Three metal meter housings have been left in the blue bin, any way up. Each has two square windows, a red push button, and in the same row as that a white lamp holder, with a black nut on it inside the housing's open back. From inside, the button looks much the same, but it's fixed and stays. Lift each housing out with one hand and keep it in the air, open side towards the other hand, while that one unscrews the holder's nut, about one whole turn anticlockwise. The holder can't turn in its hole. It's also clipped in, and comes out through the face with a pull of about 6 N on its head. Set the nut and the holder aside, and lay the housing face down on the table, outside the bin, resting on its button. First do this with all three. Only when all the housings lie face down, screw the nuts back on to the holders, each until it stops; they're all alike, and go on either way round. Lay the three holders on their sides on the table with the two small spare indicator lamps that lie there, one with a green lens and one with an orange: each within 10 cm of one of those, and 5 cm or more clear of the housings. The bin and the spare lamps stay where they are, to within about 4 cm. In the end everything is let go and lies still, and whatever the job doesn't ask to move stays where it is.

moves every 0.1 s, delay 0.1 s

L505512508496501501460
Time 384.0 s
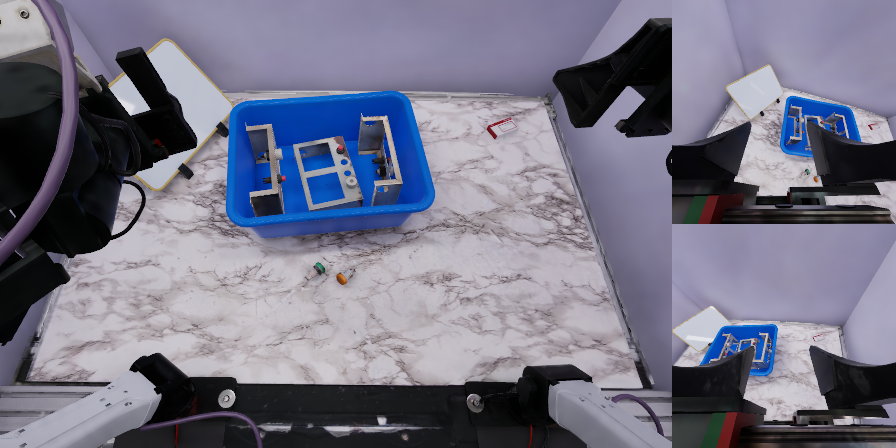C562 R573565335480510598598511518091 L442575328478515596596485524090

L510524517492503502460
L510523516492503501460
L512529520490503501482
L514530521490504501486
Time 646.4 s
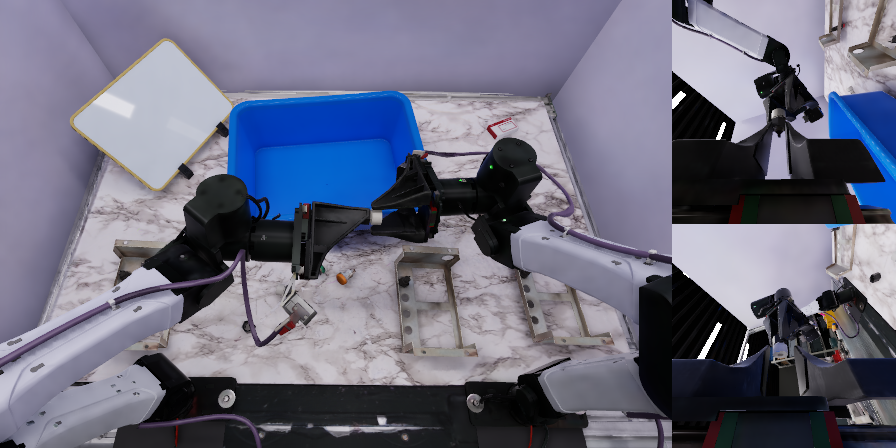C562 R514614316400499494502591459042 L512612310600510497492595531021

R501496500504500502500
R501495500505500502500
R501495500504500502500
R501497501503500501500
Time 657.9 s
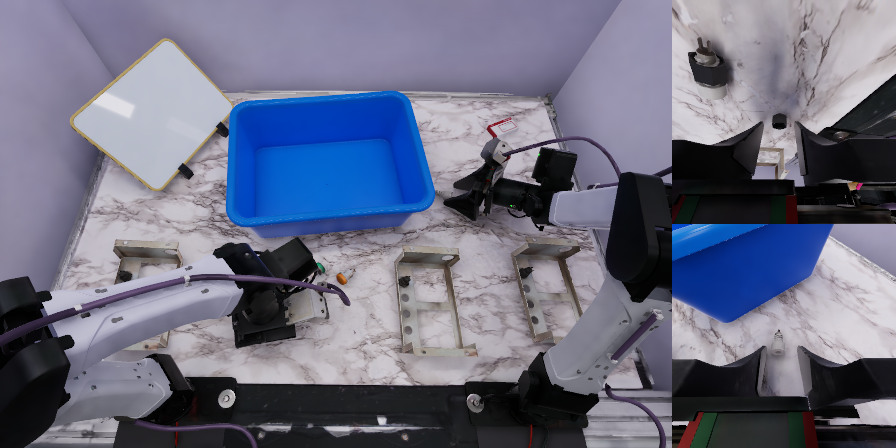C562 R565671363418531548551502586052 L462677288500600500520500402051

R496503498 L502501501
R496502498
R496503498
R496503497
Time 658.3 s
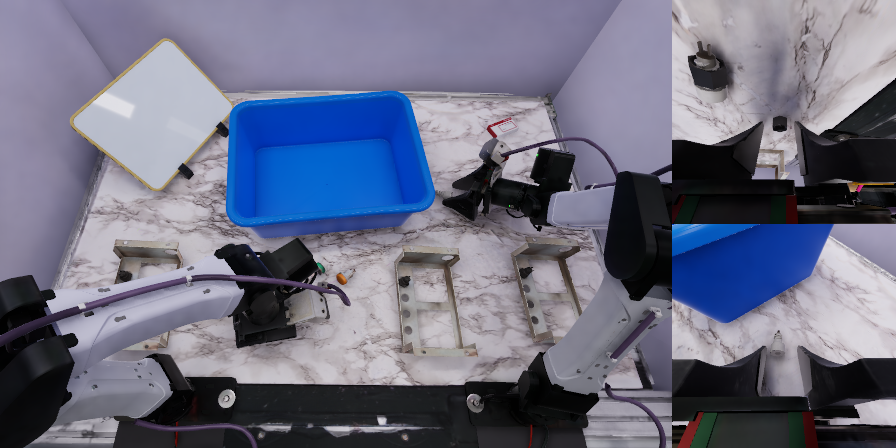C562 R565671363418531548551501586052 L462677289501600501520501402051

R496502497
R498502498
hold
hold
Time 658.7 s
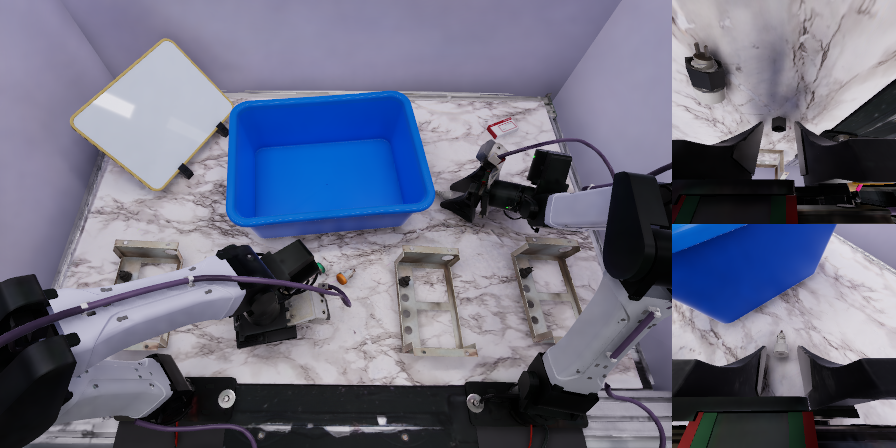C562 R563671362418532548551503586052 L462677288500600501520501402051

hold
R500499501501500500460 L500500500500500500460
R500499501501500500460 L500500500500500500460
R500499501501500500460 L500500500500500500460
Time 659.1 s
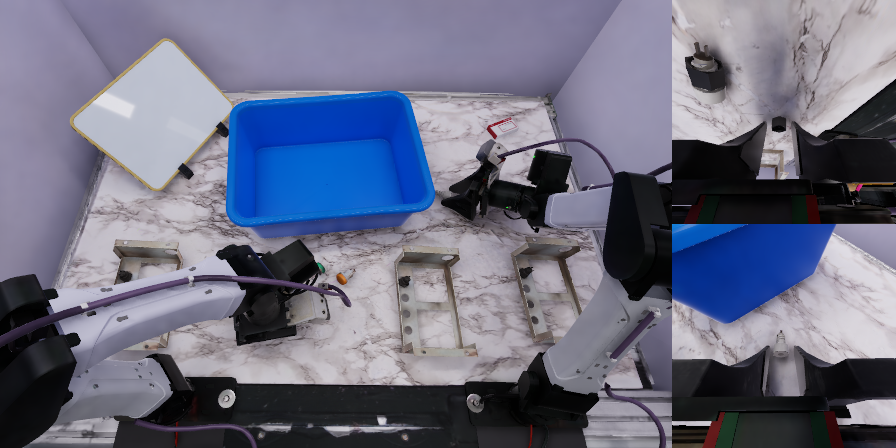C562 R564671362418532548551502586023 L462677288500600501520501402020

R500499500500500500478 L500500500500500500480
R500500500500500500478 L500500500500500500480
R500500500500500500478 L500500500500500500480
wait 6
R500489499 L499490499
R500479498499500500490 L498479498499500501490
R497459495500499500490 L503461502498496495490
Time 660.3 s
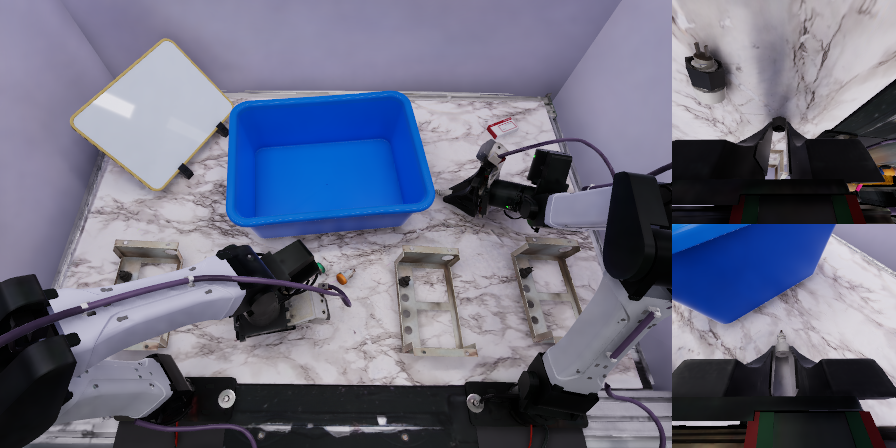C562 R564671362418532548551503586023 L462677288499600500520500402020

R495439493 L511445508498492489490
R491421491505497500490 L521435514495485478490
R487413490508496500490 L525434513491480471490
R485414488508495500490 L526436511487479467490
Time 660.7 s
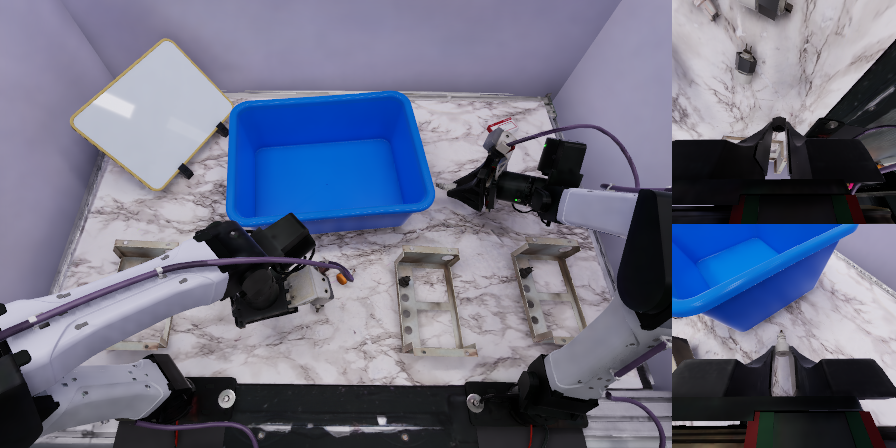C562 R562654359418531547550500587023 L467661294514599501532496405020

R483417485507495501490 L528436509486480464490
R483417484507494501490 L531433509486482462490
R483416483507494501490 L534430510487483461490
R481415480509494501490 L536427511487485460490
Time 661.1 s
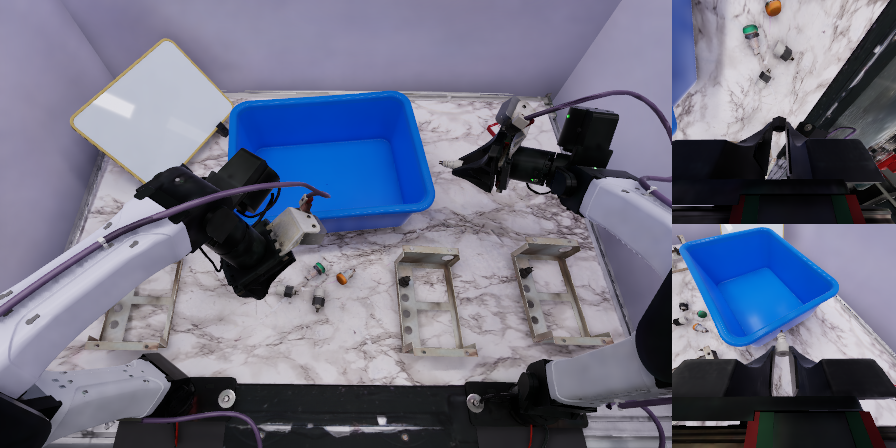C562 R557632356416528547546492588023 L473644300544590498548474416020

R479416476510493502490 L536426513487486460490
R469431465516490503490 L536426515486488460490
R462443458521487504490 L535425516487490460490
R454463449527485507490 L535423517488493460490
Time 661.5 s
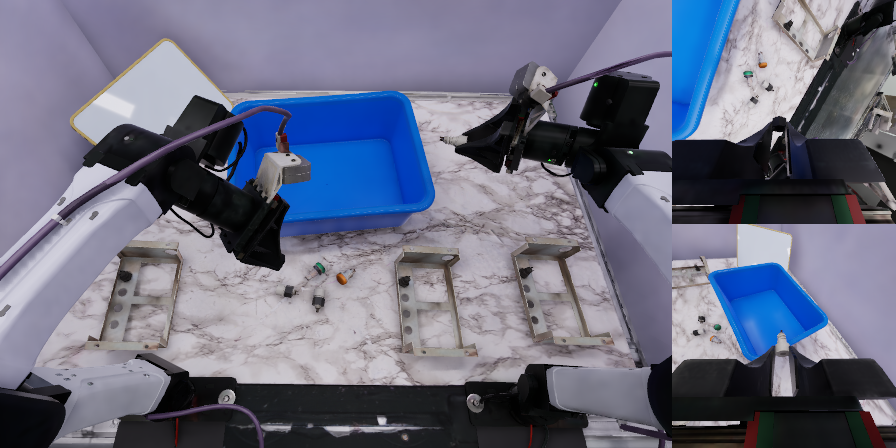C562 R549611348412521544540479589023 L482626307571570499548450428020

R450479446531483509490 L534420519490495460490
R450492444529483511490 L535417525493497461490
R450492446527483512490 L534416529496498462490
R454474450526485513490 L535429523499501468490
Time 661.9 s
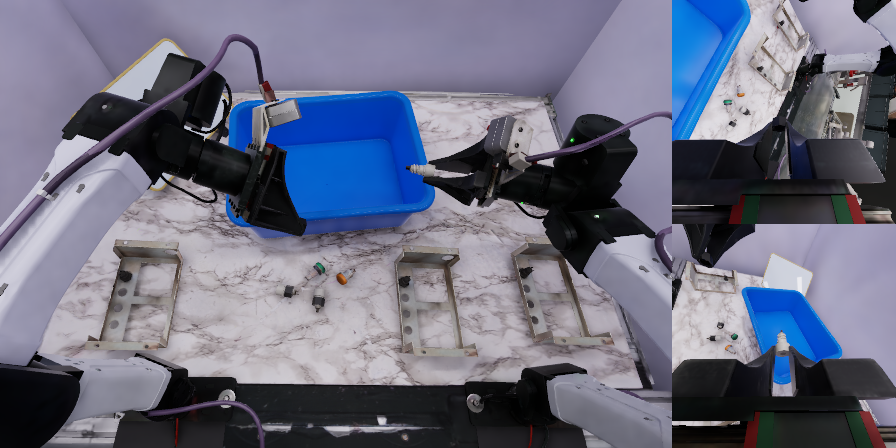C562 R532615329404507529524464590023 L492608313589545499535429439020

R458456454525487514490 L535444515502503473490
R467443465523491514490 L532461506503504481490
R474442472520494514490 L529475501503504487490
R483455482514497511490 L519485498502503492490
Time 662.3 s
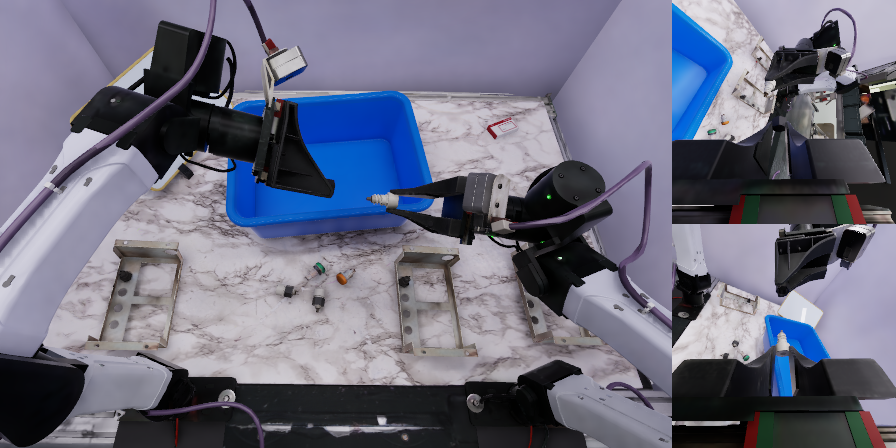C562 R518605314401492511513448584023 L501598317596529499523423441020

R488464489511499509490 L509488499503502494490
R495472497508502506490 L503489500504502495490
R499476501506503505490 L501491500504502496490
R502479504505504504490 L500492499504502497490
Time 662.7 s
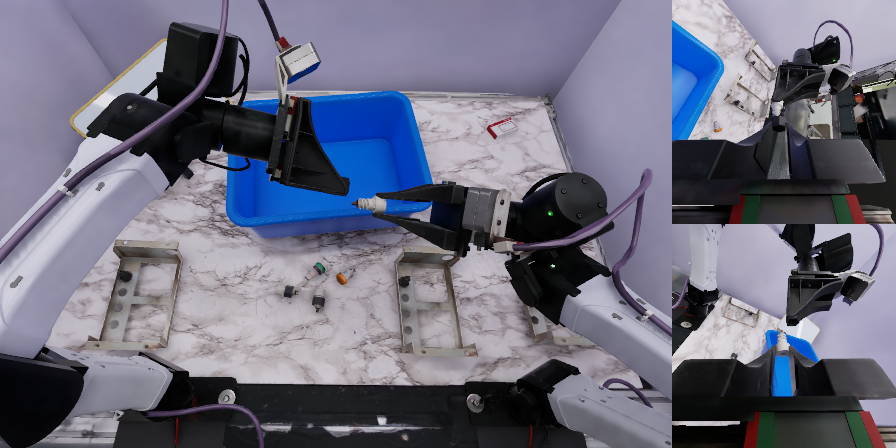C562 R515602311401488506512444582023 L504596318596526499521422441020

R502479504505504504490 L500493499504502497490
R502479504505504504490 L500493498504502497490
R502479504505504504490 L500494498503502497490
R502480503504503504490 L499495497502502498490
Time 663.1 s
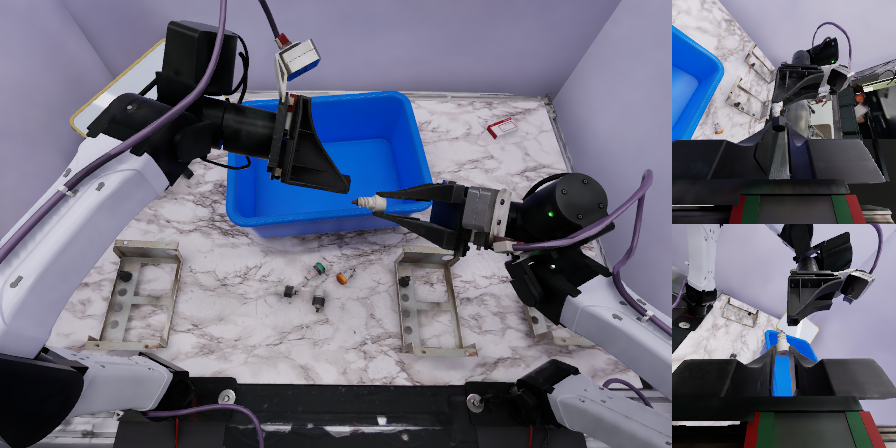C562 R515600311401487508514443581023 L504595318597525499519423439020

R501484502504502503490 L499497497
R500492501 L498498498
L498498498
R499502501 L499499499
